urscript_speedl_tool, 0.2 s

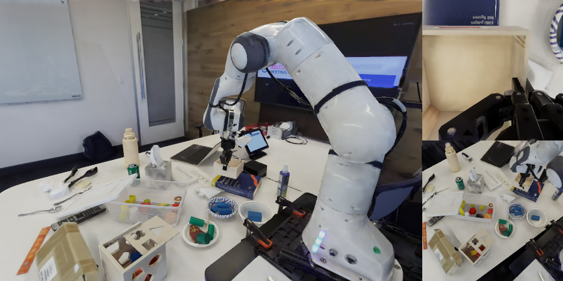R 90 496 989, -4 100 -6, -42 -7 -91, 6. Camera 650, 1 33 94, 100 -3 0

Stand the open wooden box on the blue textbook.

speedl(in_tool([0.032, -0.057, 0.016, 0.07, 0.03, 0.05]), a=5)
rq_move(255)
